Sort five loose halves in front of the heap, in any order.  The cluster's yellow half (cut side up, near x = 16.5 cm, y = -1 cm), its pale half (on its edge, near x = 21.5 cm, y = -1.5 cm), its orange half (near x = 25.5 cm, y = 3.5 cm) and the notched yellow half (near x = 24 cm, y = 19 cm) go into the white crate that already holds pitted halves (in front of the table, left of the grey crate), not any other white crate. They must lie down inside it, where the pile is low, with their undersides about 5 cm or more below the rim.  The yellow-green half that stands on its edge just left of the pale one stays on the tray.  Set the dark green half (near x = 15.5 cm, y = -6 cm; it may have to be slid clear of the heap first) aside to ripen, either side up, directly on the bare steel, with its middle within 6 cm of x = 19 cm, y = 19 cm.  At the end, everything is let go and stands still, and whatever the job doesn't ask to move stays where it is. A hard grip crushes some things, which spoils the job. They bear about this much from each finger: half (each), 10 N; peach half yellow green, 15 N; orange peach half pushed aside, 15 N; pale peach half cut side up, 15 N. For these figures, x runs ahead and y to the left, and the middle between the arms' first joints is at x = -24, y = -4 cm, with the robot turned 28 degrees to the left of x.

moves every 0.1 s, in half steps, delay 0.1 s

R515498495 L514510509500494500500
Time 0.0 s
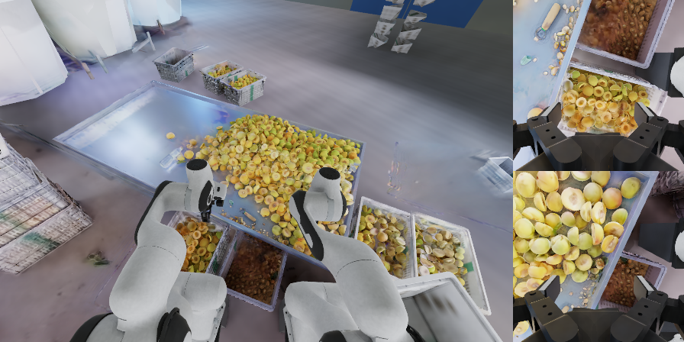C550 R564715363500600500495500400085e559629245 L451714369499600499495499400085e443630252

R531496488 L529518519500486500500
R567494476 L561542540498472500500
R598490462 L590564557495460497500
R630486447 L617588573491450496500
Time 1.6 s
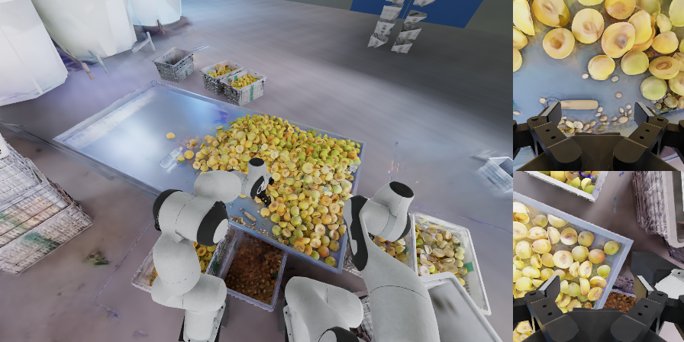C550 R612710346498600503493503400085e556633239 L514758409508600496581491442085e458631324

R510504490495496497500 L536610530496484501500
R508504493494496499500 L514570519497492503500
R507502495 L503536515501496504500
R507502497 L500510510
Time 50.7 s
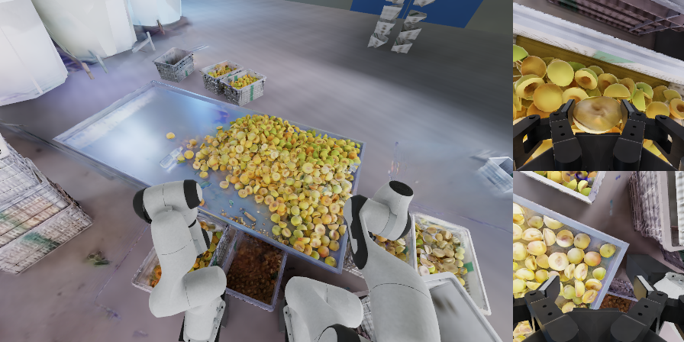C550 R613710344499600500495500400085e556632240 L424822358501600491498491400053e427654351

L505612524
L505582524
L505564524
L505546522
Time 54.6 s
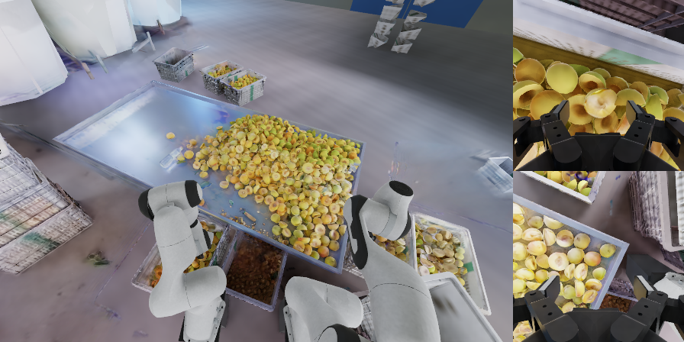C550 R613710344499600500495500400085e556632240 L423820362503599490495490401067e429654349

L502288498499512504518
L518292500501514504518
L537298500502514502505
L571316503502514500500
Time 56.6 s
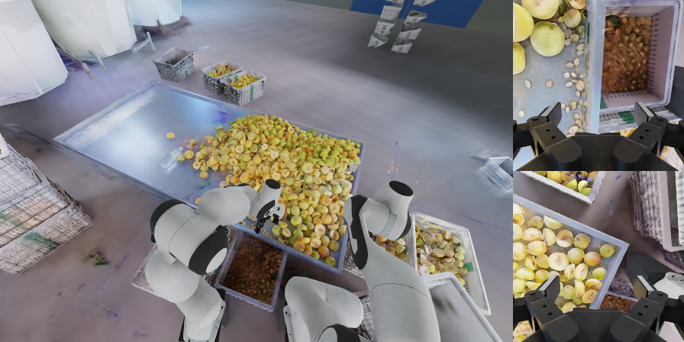C550 R613710344499600500495500400085e556632240 L517758373486598487461483410085e463626308

L710524542488512499500
L691552536488510497500
L674580528488510497500
L619602518490506498500
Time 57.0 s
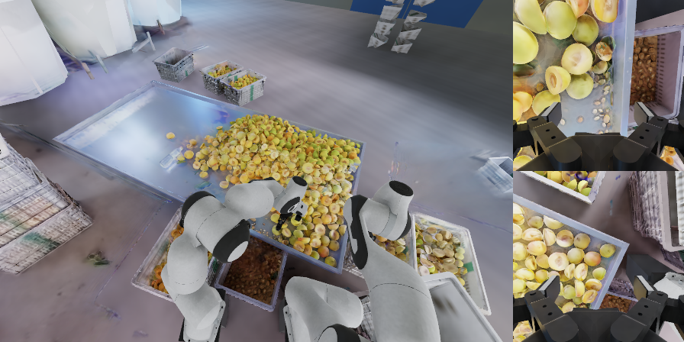C550 R613710344499600500495500400085e556632240 L543759377484598486456481413085e476633318

L574610508490502498500
L539584509493500496500
L528552512495500495500
L526524514497500493500
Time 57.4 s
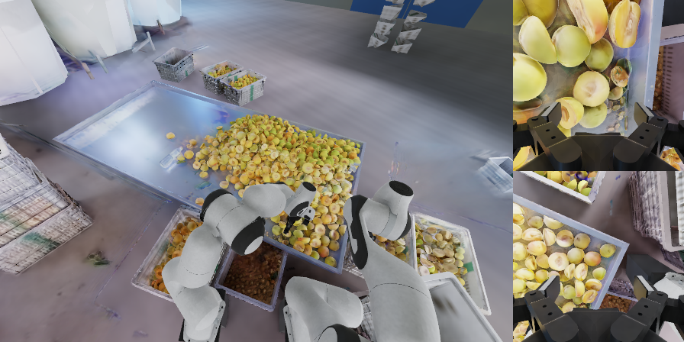C550 R613710344499600500495500400085e556632240 L549772376481597483455477414085e485640324

L526510514498500491500
L524510513498500491500
L522512511497500493500
L519514508497500493500
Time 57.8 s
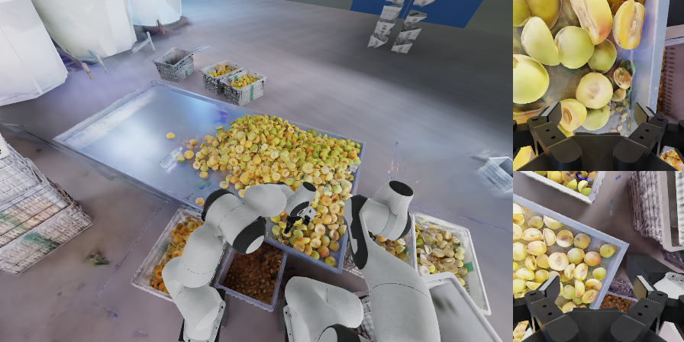C550 R613710344499600500495500400085e556632240 L550771378482597484455478414085e486641325

L518516504497500493500
L514516501497500495500
L509512498
L505504497
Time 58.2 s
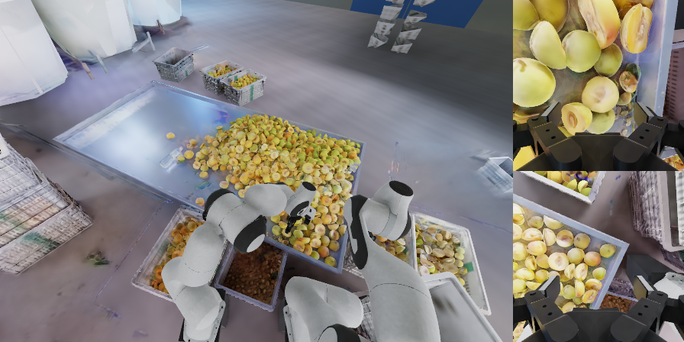C550 R613710344499600500495500400085e556632240 L552773378484597483455478413085e486643326

hold
L500494500
L498494500
L496494499
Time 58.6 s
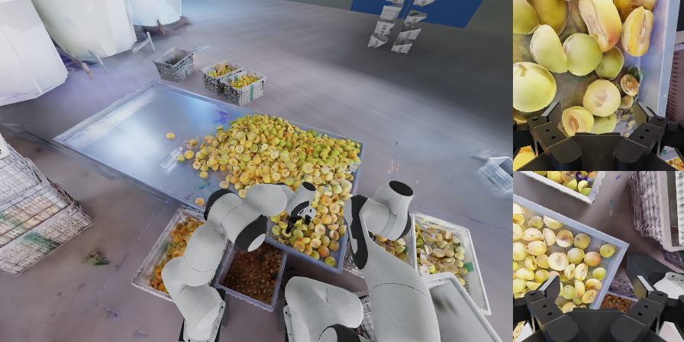C550 R613710344499600500495500400085e556632240 L553774378485597483455478414085e487643327

L497496497
L497496497
L497496497
L497496497
L497496497
L497500495501514494484
L497506495503526488484
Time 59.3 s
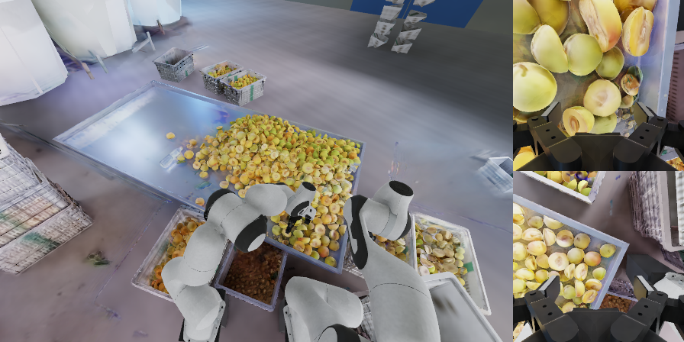C550 R613710344499600500495500400085e556632240 L553774378485597483453478414084e486643327

L494516490502526490485
L487528485504520493500
L483532484503512497500
L485534486502506498500
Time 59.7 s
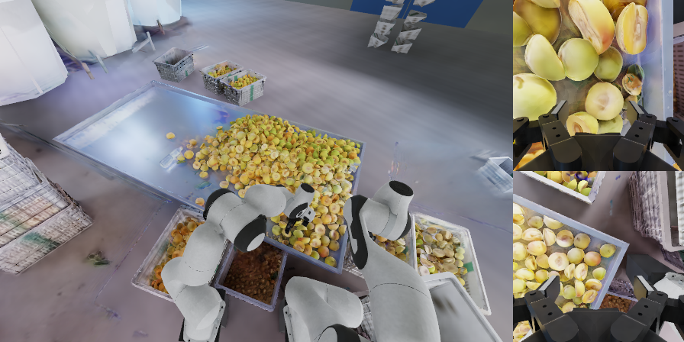C550 R613710344499600500495500400085e556632240 L553776377488598485443481420069e486643327

L488524491
L491522496
L492524498
L492526498
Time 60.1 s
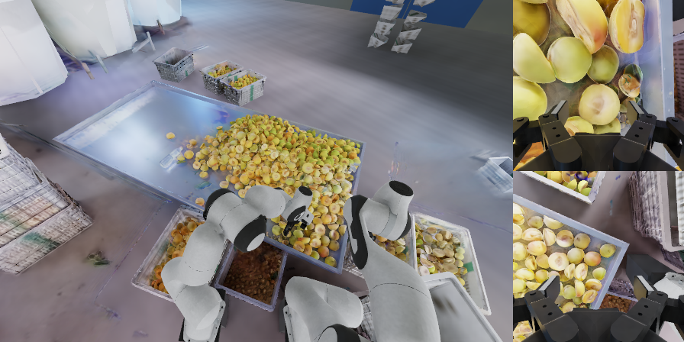C550 R613710344499600500495500400085e556632240 L551779376488598485443481420069e486643327

L492528498502502502500
L493532496
L494532499
L496528501
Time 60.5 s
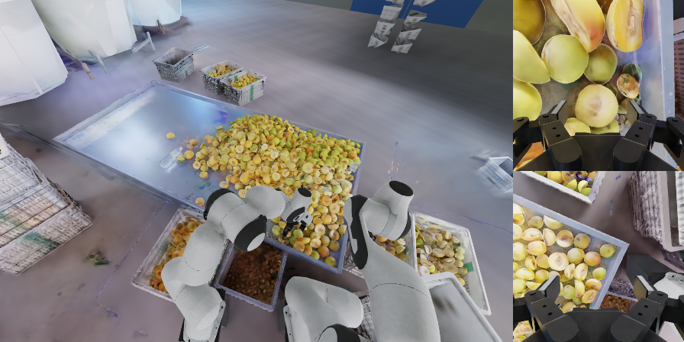C550 R613710344499600500495500400085e556632240 L550781375488598484443480420069e486643327

L498522502
L497518503
L497514503
L497512503
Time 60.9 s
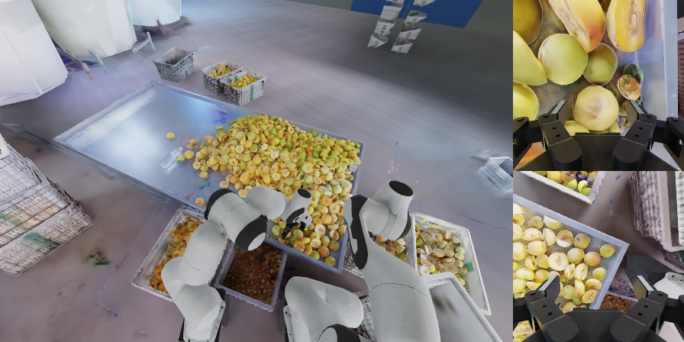C550 R613710344499600500495500400085e556632240 L550782375488598484443480420069e487644328

L497510503
L498506502
hold
hold
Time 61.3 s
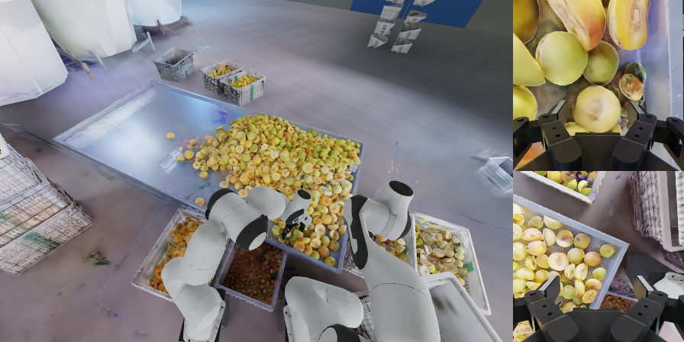C550 R613710344499600500495500400085e556632240 L550784375487598485441481421069e487645328

hold
hold
L500498500500498502480
L500498500500498502480
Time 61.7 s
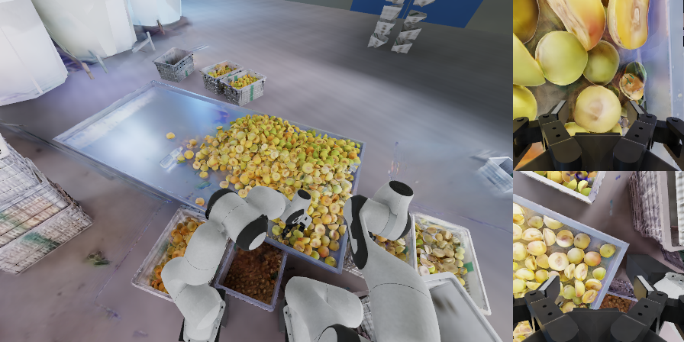C550 R613710344499600500495500400085e556632240 L550784375487598485441481421069e487645328

L500498500500498502480
L502498500500498502495
hold
hold
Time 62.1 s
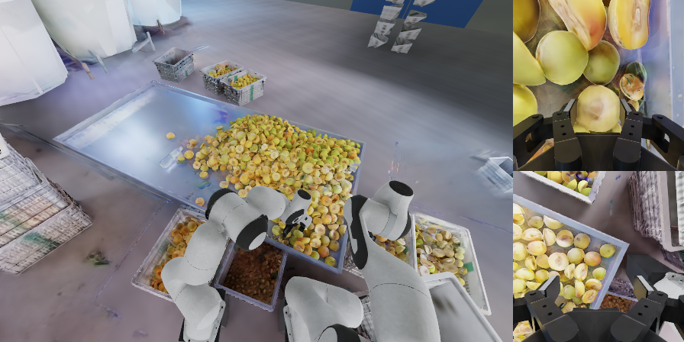C550 R613710344499600500495500400085e556632240 L550784375487598486442481421049e487645328

hold
hold
hold
hold
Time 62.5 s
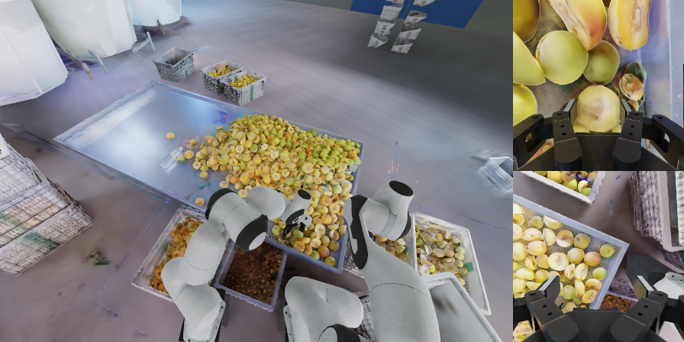C550 R613710344499600500495500400085e556632240 L550784375487598485442480421049e487645328

hold
L493494492
L487488483497500503500
L484478480
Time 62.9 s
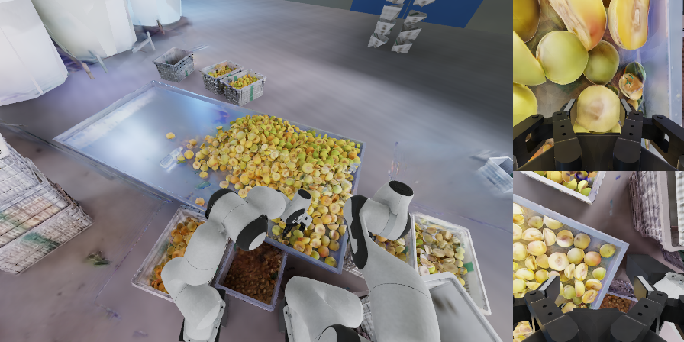C550 R613710344499600500495500400085e556632240 L549783375486598485442479421049e487644328

L484466480
L489444485
L490426490500500498500
L492412492
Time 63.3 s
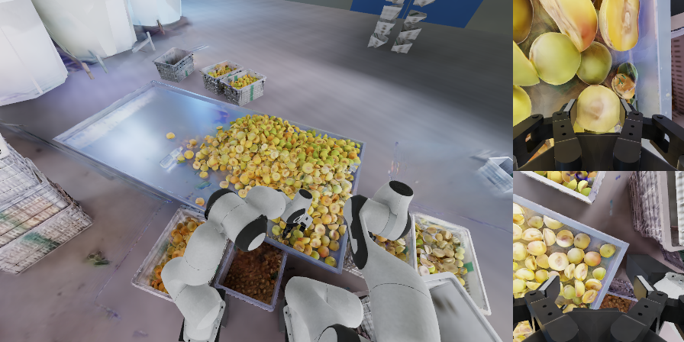C550 R613710344499600500495500400085e556632240 L549780373484597484443477421049e486643326

L492406492503500497500
L492416492
L492430492501500494500
L490456490
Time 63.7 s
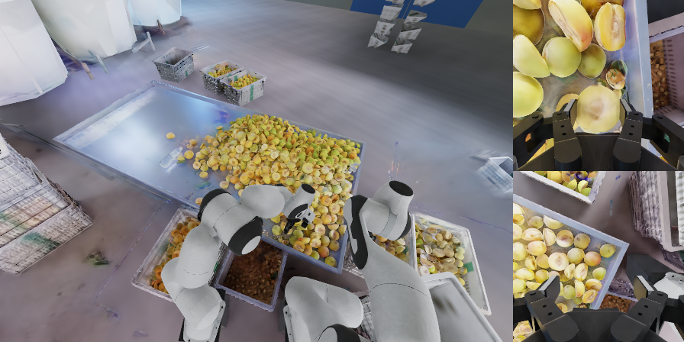C550 R613710344499600500495500400085e556632240 L550768374485598485442479421049e483639323

L488476487
L487490485
L487496483
L489494485
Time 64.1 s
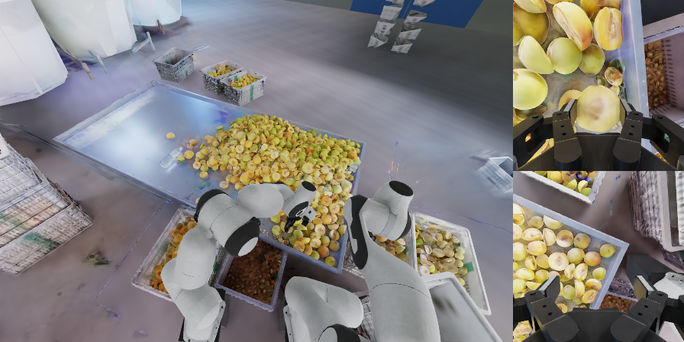C550 R613710344499600500495500400085e556632240 L549766374485598485442479421049e481637321

L494492489
L501492494
L504494499
L506500501
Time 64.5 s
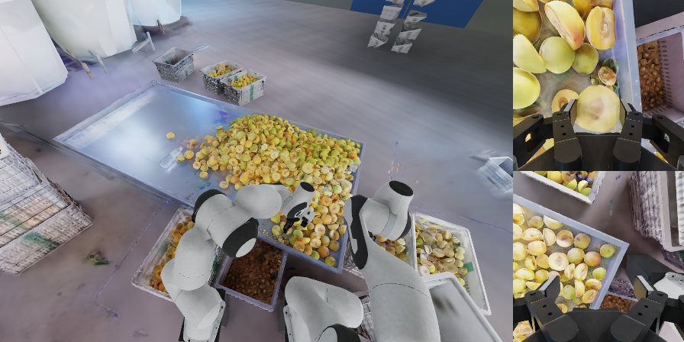C550 R613710344499600500495500400085e556632240 L548764372486598485443480421049e480636320

L503504503
L503506503
L502506502
L502504502
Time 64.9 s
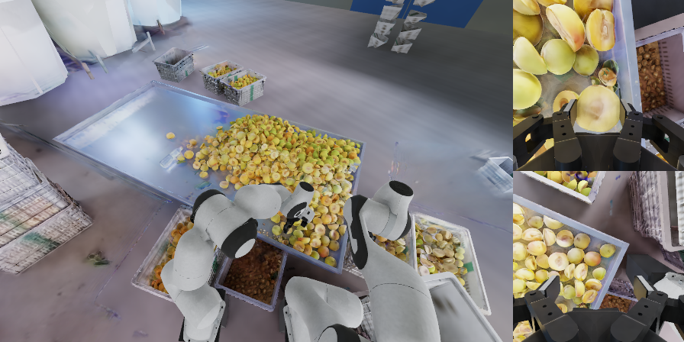C550 R613710344499600500495500400085e556632240 L548764372487598485442480421049e479635320

L502504502
L502504502
L503504503
L503504503
L483504502
L464504504500502500500
L419504505502504498500
L380500505503504497500
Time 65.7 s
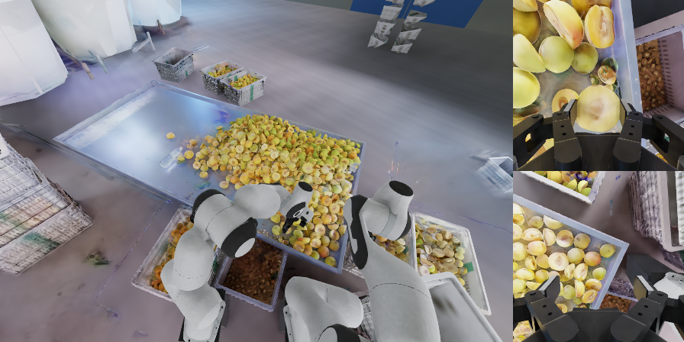C550 R613710344499600500495500400085e556632240 L545766373487598485441480422049e477634320

L339490504505506497500
L316480501507506497500
L304474496507506495500
L305474492507508495500
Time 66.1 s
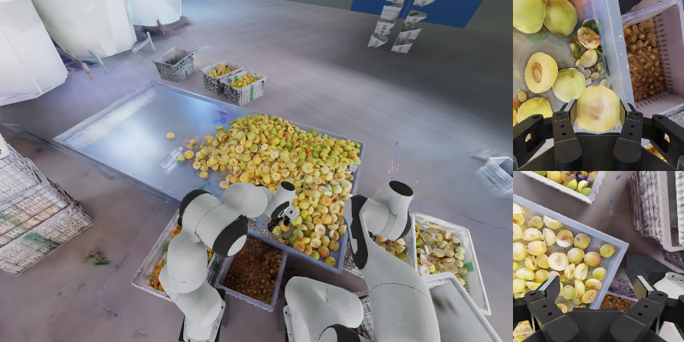C550 R613710344499600500495500400085e556632240 L522768376489598486439482423049e469630317

L308476489509508496500
L310480489509510496500
L314482490509510498500
L313484492509510498500
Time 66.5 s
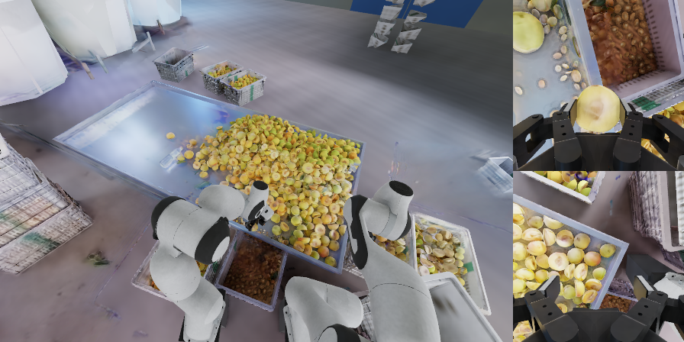C550 R613710344499600500495500400085e556632240 L494767377492599488436485425049e457625309

L315484494509510498500
L316484497509512498500
L316486497509512498500
L320488498509512498500
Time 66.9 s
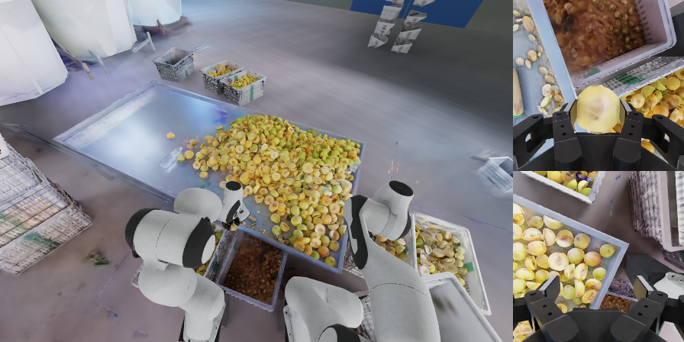C550 R613710344499600500495500400085e556632240 L465766378494599490432488427049e448622303

L325502496509512498500
L329516497509512498500
L341548496507514497500
L353578497506514499500
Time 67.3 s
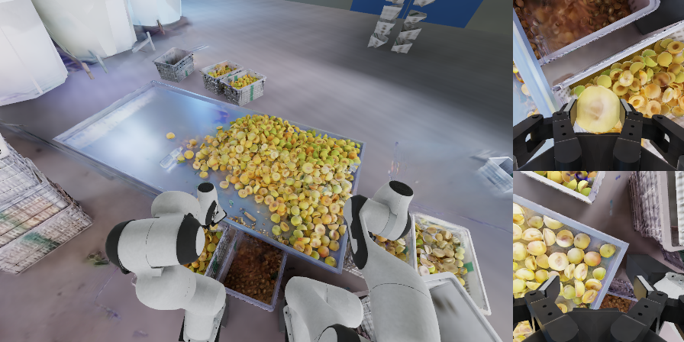C550 R613710344499600500495500400085e556632240 L438768378497600495429494430049e443623303

L382620497504514499500
L408656498500512500500
L441684499498514502500
L465702501495514503500
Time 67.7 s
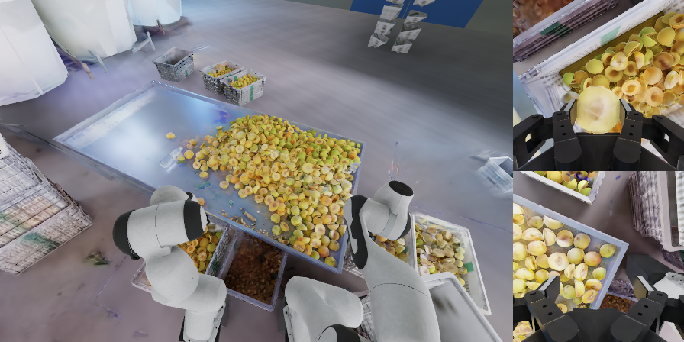C550 R613710344499600500495500400085e556632240 L421784376499600501425500434049e440629319

L492710508496512501500
L505710513499510496500
L510692519499506496500
L508672518
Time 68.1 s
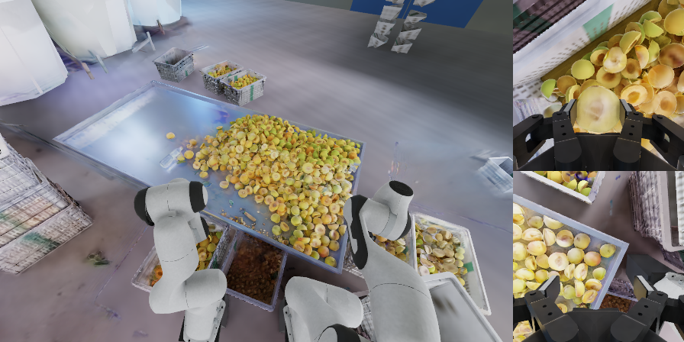C550 R613710344499600500495500400085e556632240 L420812374498600500421499438049e433647345

L508634520
L509600524
L509568524
L507548524
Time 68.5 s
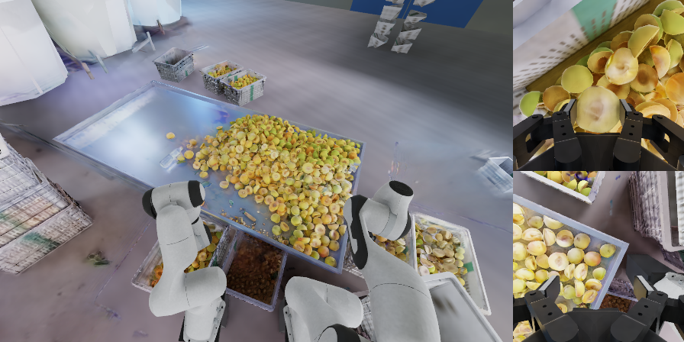C550 R613710344499600500495500400085e556632240 L421830374498600498422498438049e427664358

L505528522
L506516520
L506510518503502497514
L507508516503504497514
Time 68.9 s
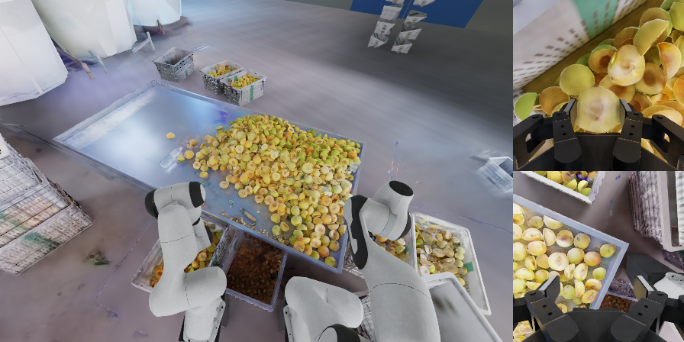C550 R613710344499600500495500400085e556632240 L421832375499600499421498438049e426668359

L505508513503502497513
L505508507
L503506503
L504504499
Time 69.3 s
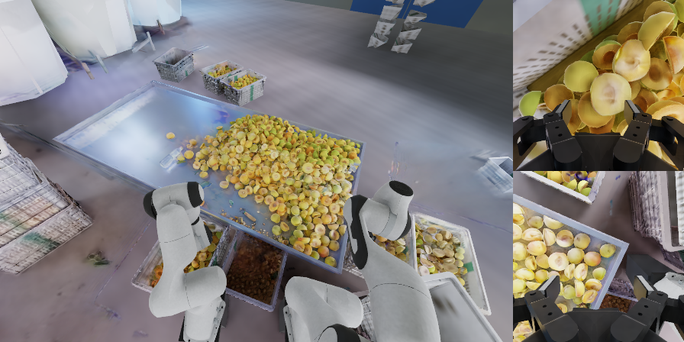C550 R613710344499600500495500400085e556632240 L421833377500600500420500440062e425669359

hold
hold
hold
hold
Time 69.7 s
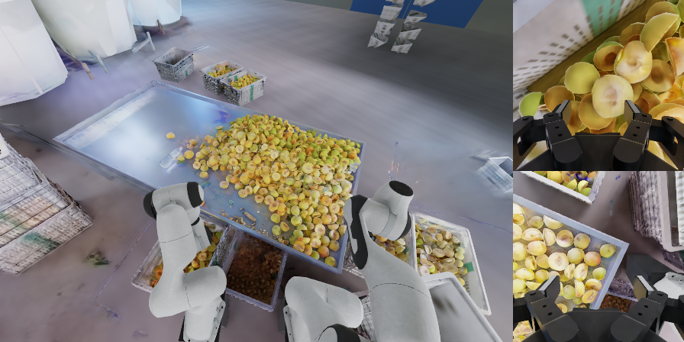C550 R613710344499600500495500400085e556632240 L421834377500600500421500439062e424669360

hold
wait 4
L498478500
L498458500
L496412501
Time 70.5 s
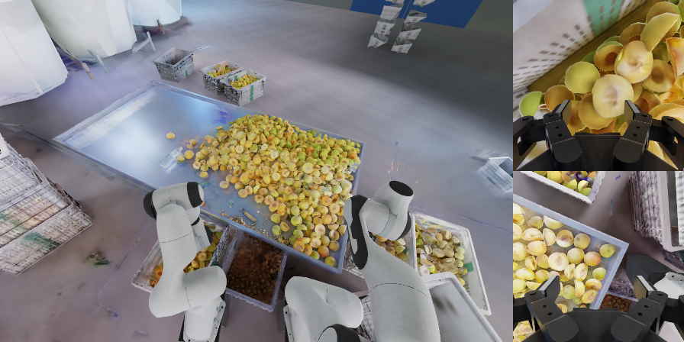C550 R613710344499600500495500400085e556632240 L421833377500600500421500439062e425667358

L496368499498498500500
L497324493496490499500
L499294487494484499500
L502278482494480499523
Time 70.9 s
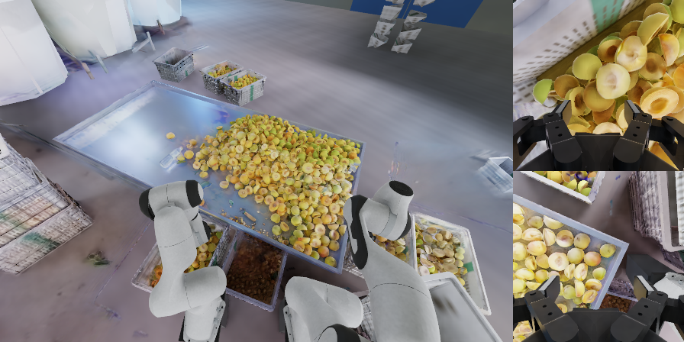C550 R613710344499600500495500400085e556632240 L419817380500600501423501436062e429653349

L511276478494476499523
L534282475497474497522
L557294472497472495509
L597318468497470493500
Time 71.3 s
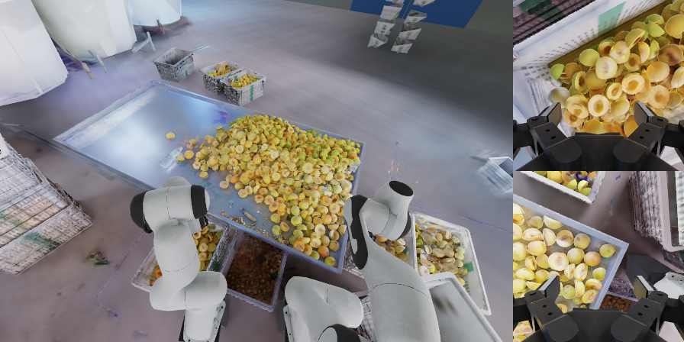C550 R613710344499600500495500400085e556632240 L420787381498600499432498427085e440631325

L623340463498468491500
L652378462498468491500
L667408459499470494500
L679444459497474495500
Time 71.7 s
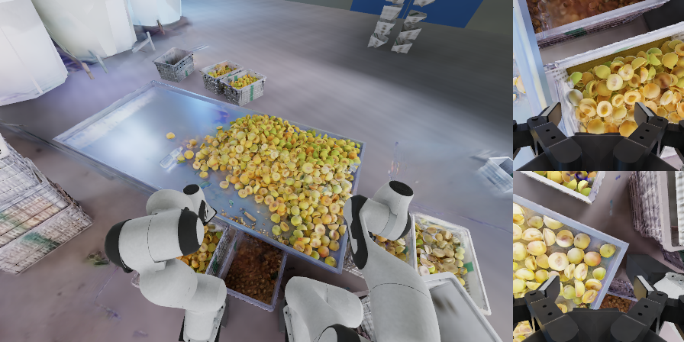C550 R613710344499600500495500400085e556632240 L439766380501600499446500416085e443622301

L683472458497476495500
L685490461495478495500
L684498462493476494500
L683500466493476494500
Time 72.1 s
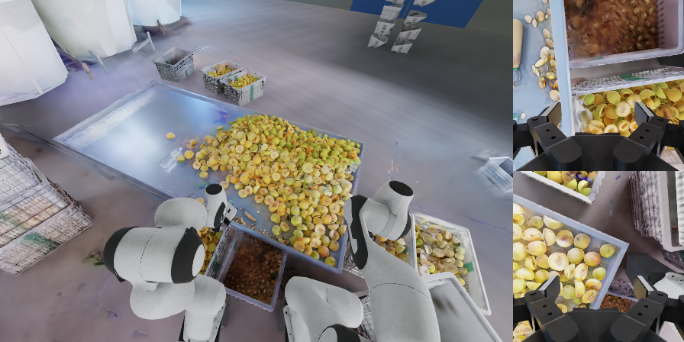C550 R613710344499600500495500400085e556632240 L467762376502600499456500410085e446621293

L682502472493476494500
L683504479493476494500
L686508483493476494500
L687510486491476494500
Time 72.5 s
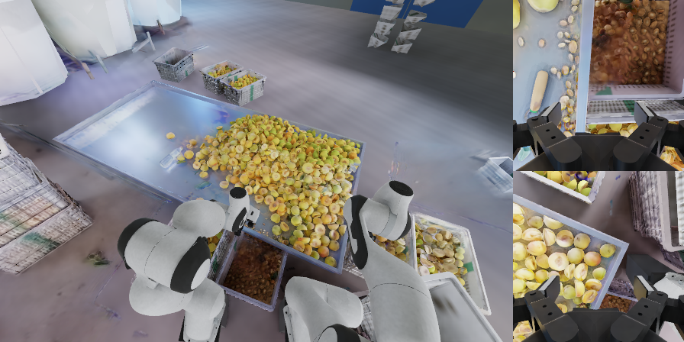C550 R613710344499600500495500400085e556632240 L493761372503600500467501405085e451622295

L689512486491476494500
L689514486491476494500
L689514486491476496500
L689516486491476496500
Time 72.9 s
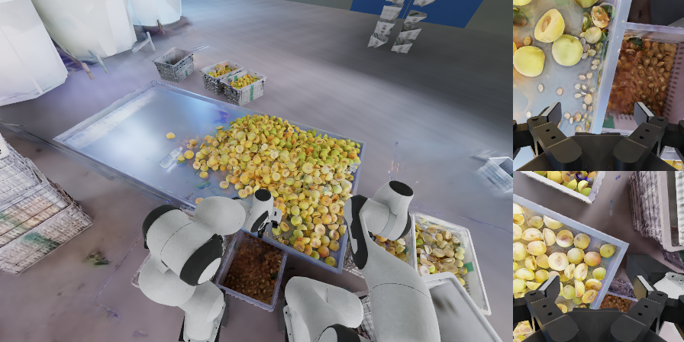C550 R613710344499600500495500400085e556632240 L521761370506600500480501402085e460624303

L687516488490476498500
L666544489490480500500
L645570491491482502500
L597586495491488502500
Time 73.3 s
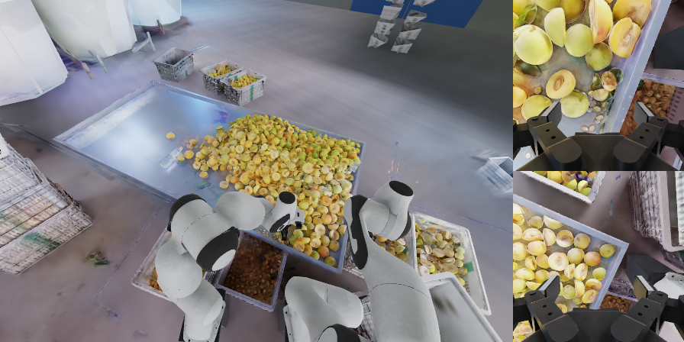C550 R613710344499600500495500400085e556632240 L547764367508600499491500400085e470629313

L560592499493494503500
L527568506
L510538508
L504510509
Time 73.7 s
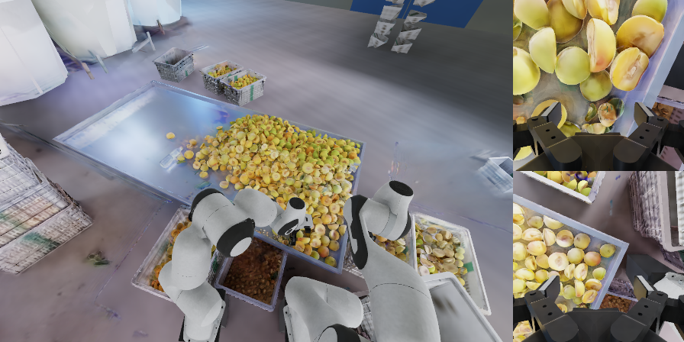C550 R613710344499600500495500400085e556632240 L554776366507600496494496400085e478635321

L505494507
L503490503
L502492500
L498494500
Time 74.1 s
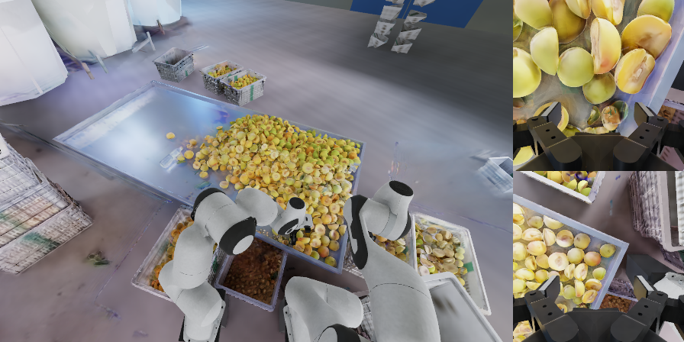C550 R613710344499600500495500400085e556632240 L555776367508600496494497400085e479636322

L496496499
L496496499
L496496499
L497496497
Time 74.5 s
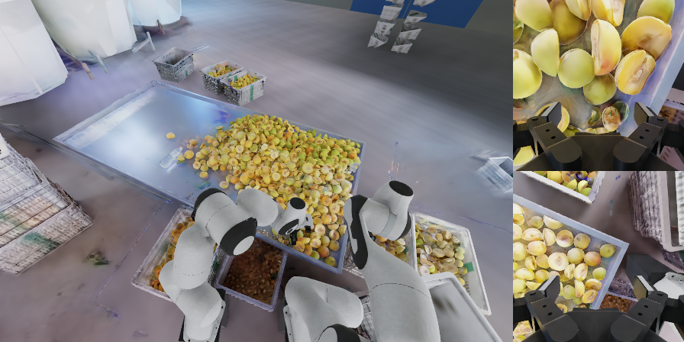C550 R613710344499600500495500400085e556632240 L555776367508600497494497400085e479636322

L497496497
L497496497
L498498500
hold
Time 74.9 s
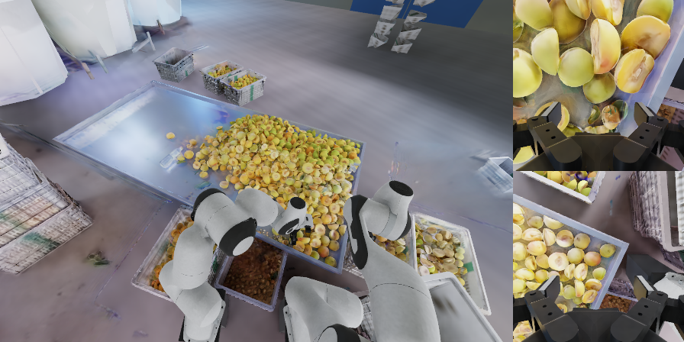C550 R613710344499600500495500400085e556632240 L555775367507600496494497400085e479636322

hold
hold
L504516501501500496469
L510530502501498494469
